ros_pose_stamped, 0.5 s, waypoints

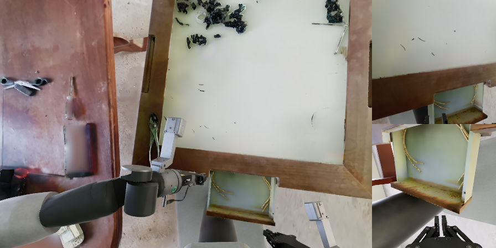R 21 -154 34, 12 60 -79, -15 -78 -61, 4. L 216 39 98, -7 -36 -93, -17 -91 37, 24. Camera 299 -23 723, 12 14 -98, -8 -99 -15
right_pose: {position: {x: 0.0213, y: -0.1535, z: 0.0342}, orientation: {x: -0.942, y: 0.090, z: -0.035, w: 0.322}}
right_gripper: {position: 0.0040}
left_pose: {position: {x: 0.2158, y: 0.0391, z: 0.0984}, orientation: {x: 0.978, y: -0.092, z: -0.018, w: 0.186}}
left_gripper: {position: 0.0236}

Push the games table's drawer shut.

right_pose: {position: {x: 0.0516, y: -0.1474, z: 0.0102}, orientation: {x: -0.942, y: 0.088, z: -0.031, w: 0.324}}
right_gripper: {position: 0.0030}
left_pose: {position: {x: 0.2167, y: 0.0390, z: 0.0986}, orientation: {x: 0.978, y: -0.091, z: -0.019, w: 0.186}}
left_gripper: {position: 0.0239}
